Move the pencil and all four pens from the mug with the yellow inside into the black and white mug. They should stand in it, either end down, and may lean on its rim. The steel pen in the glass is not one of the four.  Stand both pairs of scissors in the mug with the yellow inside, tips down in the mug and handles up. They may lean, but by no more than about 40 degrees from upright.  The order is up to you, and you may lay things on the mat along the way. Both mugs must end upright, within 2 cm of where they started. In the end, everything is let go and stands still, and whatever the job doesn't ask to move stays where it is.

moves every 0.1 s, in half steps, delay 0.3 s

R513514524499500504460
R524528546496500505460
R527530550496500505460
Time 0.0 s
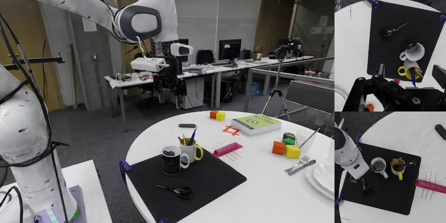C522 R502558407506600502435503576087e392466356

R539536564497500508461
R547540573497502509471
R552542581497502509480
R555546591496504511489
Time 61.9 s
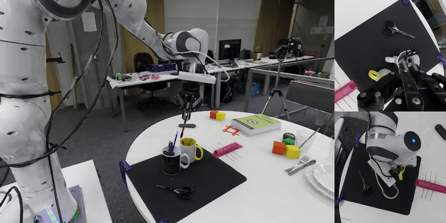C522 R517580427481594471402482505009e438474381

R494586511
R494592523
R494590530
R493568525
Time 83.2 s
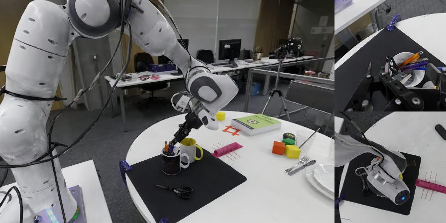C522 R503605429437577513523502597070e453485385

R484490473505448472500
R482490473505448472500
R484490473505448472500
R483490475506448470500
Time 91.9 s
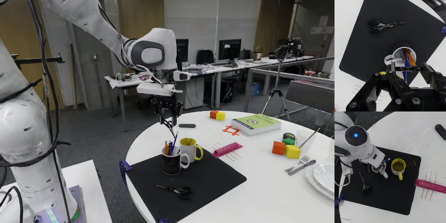C522 R499581420502600498414502551051e406465364

hold
R496502499
R496504499
R499504497
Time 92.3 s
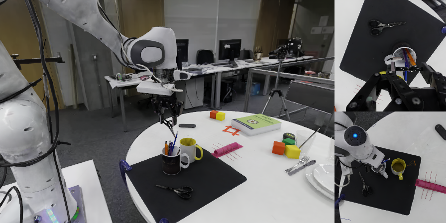C522 R499580420502600498414502551051e405465364

hold
hold
hold
hold
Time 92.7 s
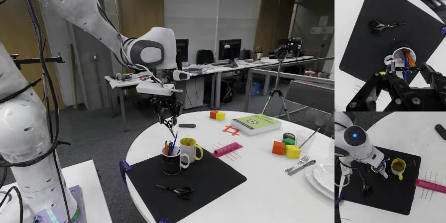C522 R499581420502600498414502550051e405465364

R509500505498508506490
R516498510497518514490
R526498515494532523490
R539498522492542529490
R550504528491546533490
R556508528490548535490
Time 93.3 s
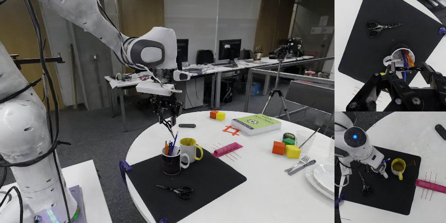C522 R498580420499600499415499553051e406465364

R559512527490548537490
R559512527487550538490
R557512526487550538490
R557510526487550538490
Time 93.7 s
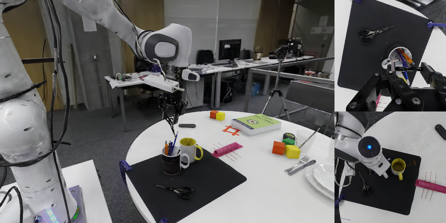C522 R501578422484599499429489569051e415466369

R555510525488550536490
R554510523488550536490
R552510522487550538490
R550510521487550538490
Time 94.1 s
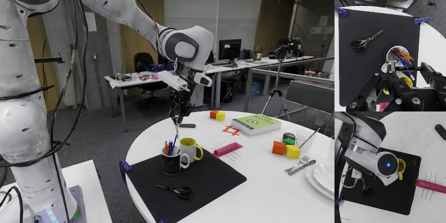C522 R506578425467594502449480584051e428469375

R557510524487548538490
R563512526487548538490
R566514529487548538490
R568516530486548540490
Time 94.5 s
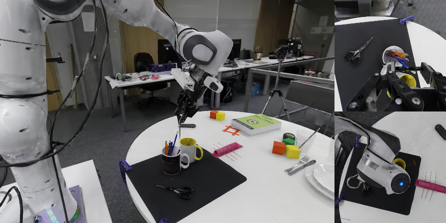C522 R510578429452587509473476593051e439475380

R567516527486548540490
R565518527484548539490
R564518524484548539490
R560518523486548540490
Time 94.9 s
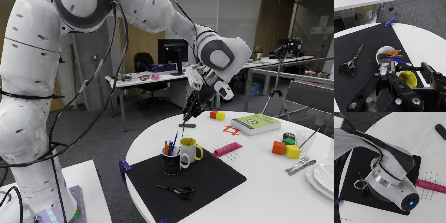C522 R517577433441579519499475597051e450482383

R557518520486548540490
R555518517486548542490
R554520516486546542490
R552520516486546542490
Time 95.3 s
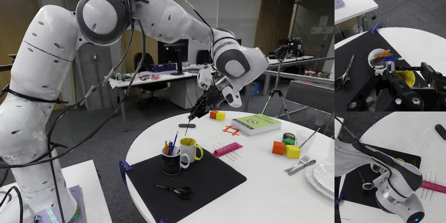C522 R524578438434567533528481594051e461492383

R544522513487542538490
R537524510488540536490
R529528508488530530490
R525530507490522524490
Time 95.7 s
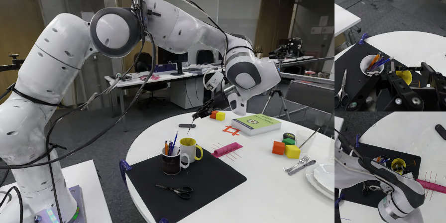C522 R529579441433558545548489587051e467498382

R520540505492514518490
R513548505491508514490
R510556501492506512490
R509560503492506510490
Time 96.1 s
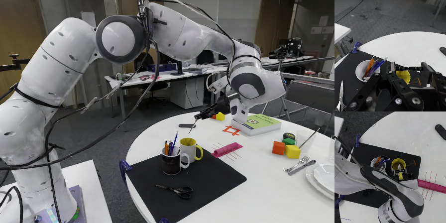C522 R532581442433552553560496580051e470502381

R509564505493506508490
R508566507494506506490
R503582510494504506490
R496594511496504505490
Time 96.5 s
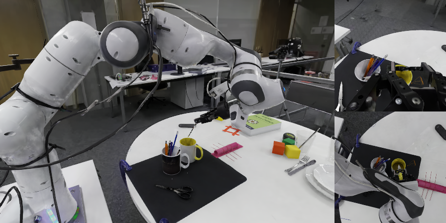C522 R532586443432551553561498579051e472505382

R497582509496504505490
R493580508496504505490
R494574506496502505490
R494570504496502505490
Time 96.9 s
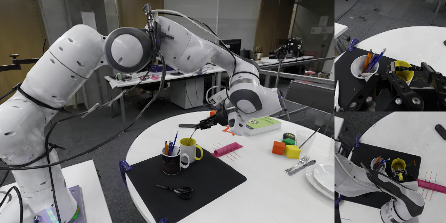C522 R532595444433551553562499579051e474508383

R494562504497502503490
R496558505
R497550503497504503490
R497546503496504505490
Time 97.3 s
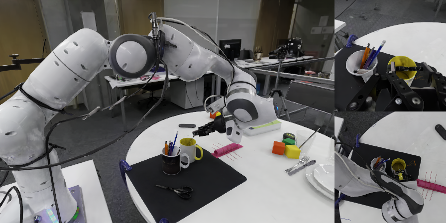C522 R531603445432551553562500579051e475511384

R496544501496504505490
R496542501496504505490
R495544502
R497542503
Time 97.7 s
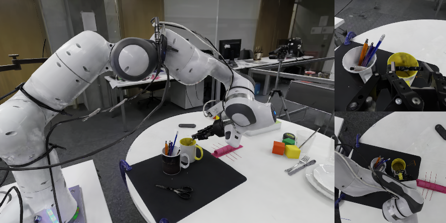C522 R530607446432551553562500579051e476513385

R497536503497502503514
R497530501497502503513
R500526500497502503513
R500524500497504503508
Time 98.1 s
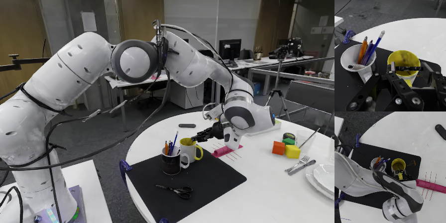C522 R530610446432551553562500578051e476514385

R501524498
R498522499
R498516499
R500508500
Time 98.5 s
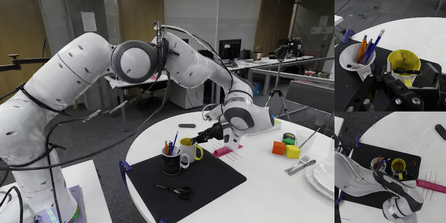C522 R530611446432551553562500578064e476515385

hold
R503494499
R505494498
R503494499
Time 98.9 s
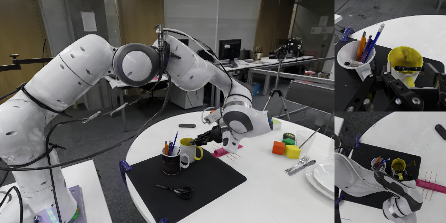C522 R529614446432551553562501578064e477516385

R503494499
R502494501
R500496500
R500496500
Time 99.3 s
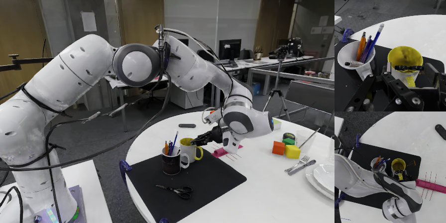C522 R529614446433550554563502577064e477516385

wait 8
R515484480
R534470463
R534468438499494497516
R526472418496492494516
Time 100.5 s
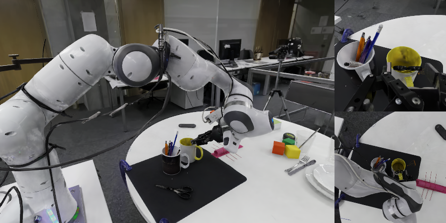C522 R530613446433551554563502577064e477516384

R505488406493488489514
R483498403492484487500
R470502409494482485500
R458502407494480485500
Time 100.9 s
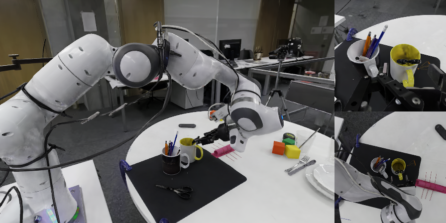C522 R535609439433552553563502577078e478515382

R455502404493480483500
R457504405492482480500
R456514407493482478500
R454524406493480477500
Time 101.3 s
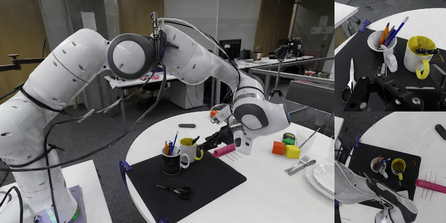C522 R533608425433558546558502582080e476510379

R455530410493480477500
R457548417493478477500
R458560424491478478500
R461566429491478478500
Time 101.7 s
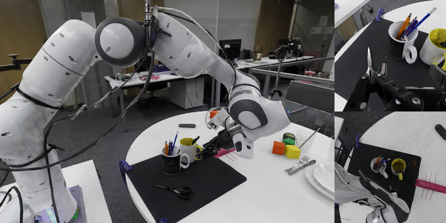C522 R529610412435565539552501585080e472503378

R467568442492478480500
R472562452493480483500
R478552461494482485500
R482544466496484486500
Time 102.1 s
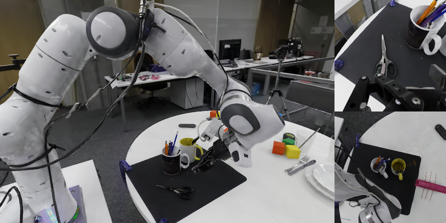C522 R525618401439573530545501589080e469499378

R486532472498486489500
R489526475499488491500
R491522476499488491500
R493522477499488491500
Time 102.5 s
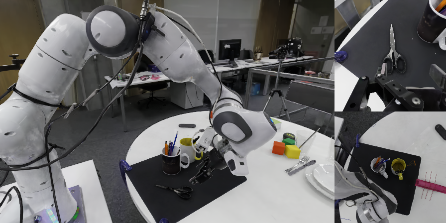C522 R522627396441577525540501591080e468498379

R491522476497488490500
R491522478496488492500
R491522478498488493500
R493516483498490493500
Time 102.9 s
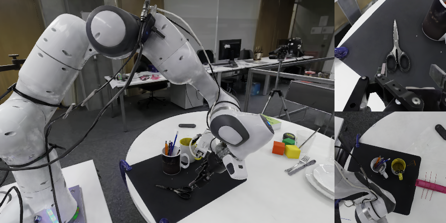C522 R522629395442578524539501592080e468498379

R495512484500490494500
R496510486499492496500
R496508486499492496500
R496506486499492496500
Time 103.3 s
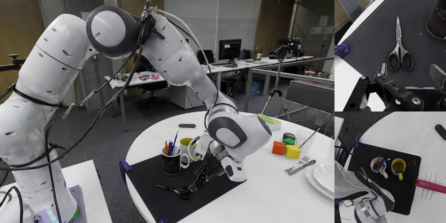C522 R521631394443579522538501593080e468498379

R496506488499492496500
R495506490499492496500
R496502494
R497498497
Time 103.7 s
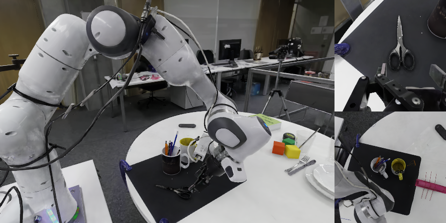C522 R521632393444580522537501593080e468498379

R498496499
R501496498
hold
hold
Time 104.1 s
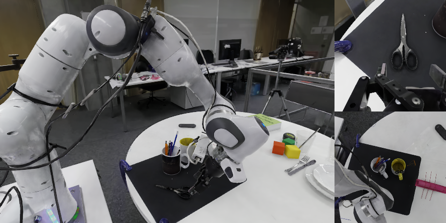C522 R520632392444581520534501594080e468498380

hold
hold
hold
R491522507
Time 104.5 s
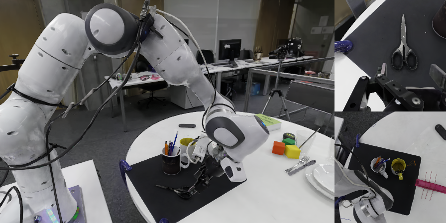C522 R520632392445581520534500594080e467497380

R481544512
R471556517
R468562521
R474556521
R478548520
R485536518
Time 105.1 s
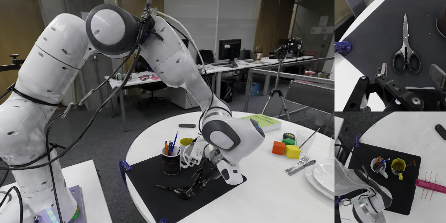C522 R517636392445581519533501594080e467498381

R490526516504504501500
R497518516504506501500
R502514518504506501500
R505512516504506499500
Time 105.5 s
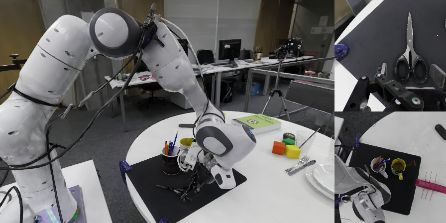C522 R513641393444581517532502595080e468499382

R505512516504506499500
R504512518506506500500
R504512514
R503510510
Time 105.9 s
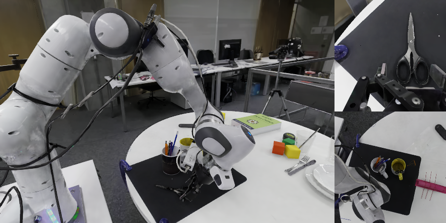C522 R513642393444581517532502595080e468499382

R505508504
R506504502
R506500500
R506498500500500500460
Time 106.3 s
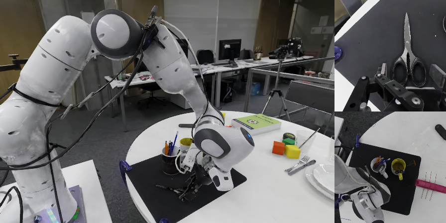C522 R512643395445581520535501594080e468500382

R504498499500500500460
R502498501499500502460
R500500500499500502460
R498500499499500502460
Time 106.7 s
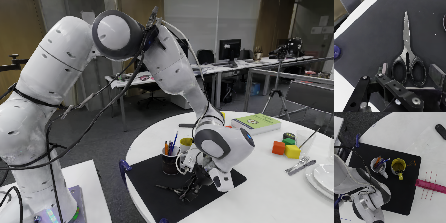C522 R513643395445581520534500594073e469500382

R498500499499500502460
R498500499499500502460
hold
hold
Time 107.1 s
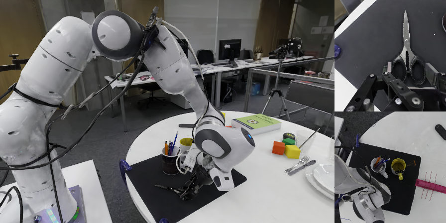C522 R513643395445581520534500594062e469500382

hold
hold
R496482499
R492464497
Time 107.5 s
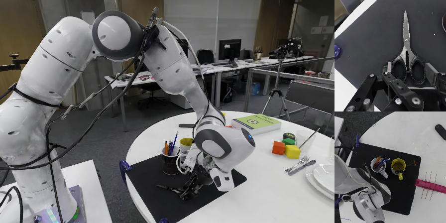C522 R513643395445581520534500594062e469500382

R494432498
R497404497
R501374498494502492490
R501358496488504485490
R494356500481508475490
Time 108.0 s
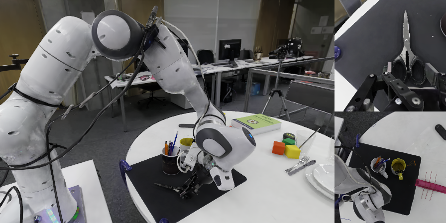C522 R513641396444580521534500594062e468499382

R482360502478512467490
R475370506473512461490
R472378507473514457490
R470388507475514457490
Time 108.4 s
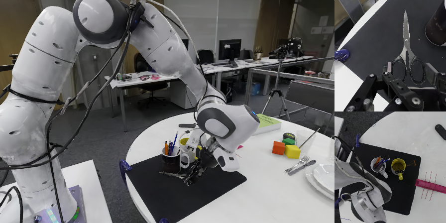C522 R518624397450585519537501593062e460489380

R471398505478514459490
R470416500483512464490
R472430497487510470490
R474456495492506480490
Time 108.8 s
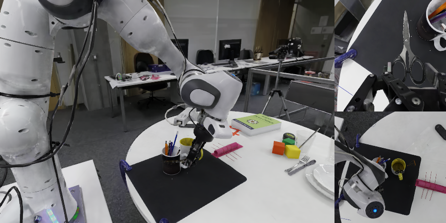C522 R519608399468594509543506590062e443477378

R477476492496504488490
R480490491499502491490
R484498492498502493490
R484498492498500493490
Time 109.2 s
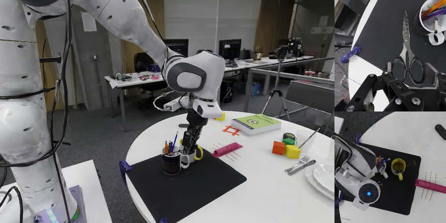C522 R518598400480598504547506588062e432471374

R485496495498500495490
R484494497
R488492498
R494494498
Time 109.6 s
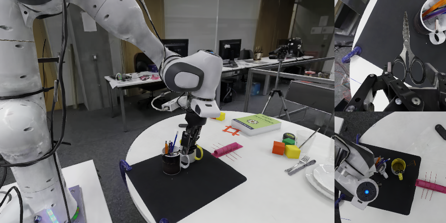C522 R517598399481598503548506587062e430470373

R498496499
hold
hold
R504504501
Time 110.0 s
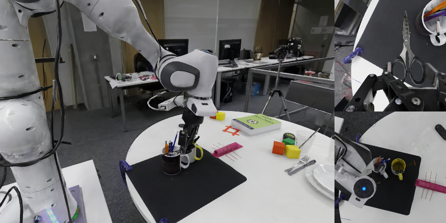C522 R515597399483598503548506587062e428469372

R504504499
R504504499
R504504499
R504504499
R504504499
R504504499
R516480522495504490490
R527454545488506479490
R533426575483510469490
R535404595481512462490
R533400600480514459490
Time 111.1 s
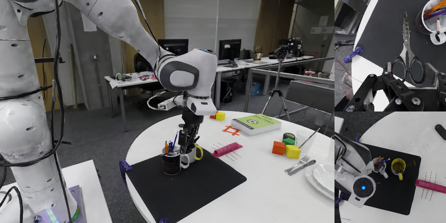C522 R516597400485599502549506587062e427469372

R533406594479514457490
R532426585481514462490
R533442581485512469490
R536454580488512475490
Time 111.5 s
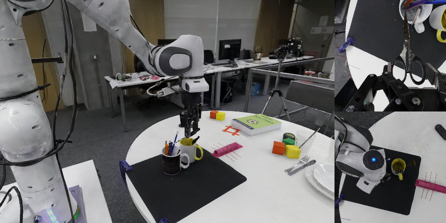C522 R523585413504599490555506583062e423468373

R530470555491508484490
R531486557486508485490
R535494563485510482490
R535498565485510482490
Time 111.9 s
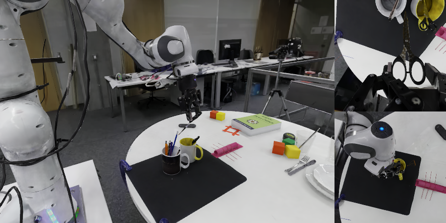C522 R527576426521596483560501580062e422468375

R530506561486510485490
R526510553486508487490
R521520537488506492490
R514528526491506495490
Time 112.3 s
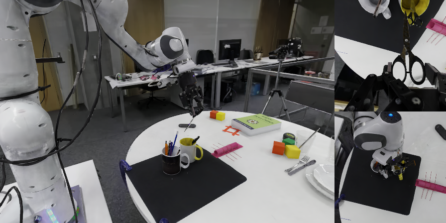C522 R531575435530592477563499578062e425470380

R508532513494504500490
R504534508
R502536507
R501536509
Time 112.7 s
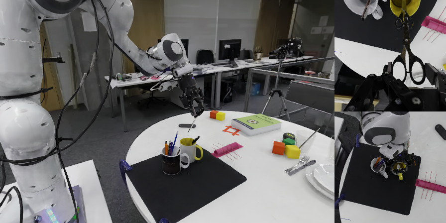C522 R534580441535589472565499576062e430473386

R501538511
R501540511
R499542510
R497542509
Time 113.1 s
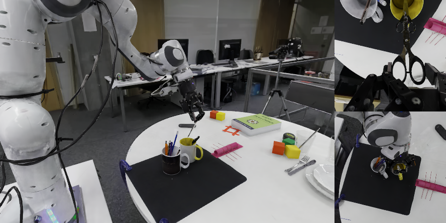C522 R534585441534589470566500575062e432474389

R492556512
R488566515
R490554511
R490554511
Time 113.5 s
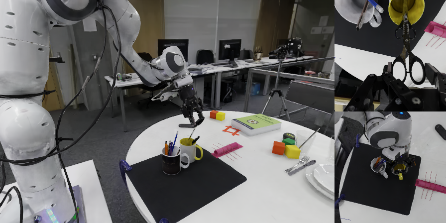C522 R534591442534589470566500575062e434476391

R490548511
R490544511
R490536509
R493532508
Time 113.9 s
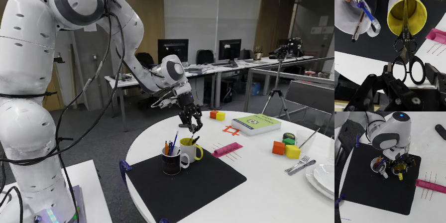C522 R532600444534589470566501575062e437479395

R494526506
R496520505
R496518505
R496518505
